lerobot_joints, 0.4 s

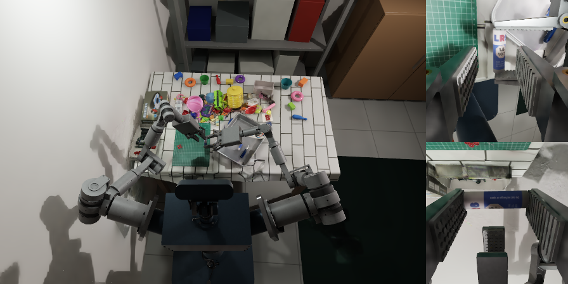R joints -68 94 88 -92 75 78 116, 424 25 153, 0 90 -43, -100 0 1, 49. L joints 24 109 -82 -88 -41 120 -67, 427 54 194, 1 -41 -91, 1 -91 41, 31. Camera -200 -37 1321, 47 2 -88, 0 -100 -2
{"right_j1.pos": -68.4, "right_j2.pos": 93.7, "right_j3.pos": 88.1, "right_j4.pos": -91.5, "right_j5.pos": 74.7, "right_j6.pos": 78.4, "right_j7.pos": 115.7, "right_grip.pos": 60, "left_j1.pos": 23.6, "left_j2.pos": 108.6, "left_j3.pos": -81.8, "left_j4.pos": -87.6, "left_j5.pos": -40.8, "left_j6.pos": 119.6, "left_j7.pos": -66.8, "left_grip.pos": 39}

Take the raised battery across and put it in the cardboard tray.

{"right_j1.pos": -68.4, "right_j2.pos": 93.7, "right_j3.pos": 88.1, "right_j4.pos": -91.5, "right_j5.pos": 74.7, "right_j6.pos": 78.4, "right_j7.pos": 115.7, "right_grip.pos": 53, "left_j1.pos": 23.9, "left_j2.pos": 108.9, "left_j3.pos": -81.8, "left_j4.pos": -87.2, "left_j5.pos": -40.6, "left_j6.pos": 118.9, "left_j7.pos": -66.2, "left_grip.pos": 41}
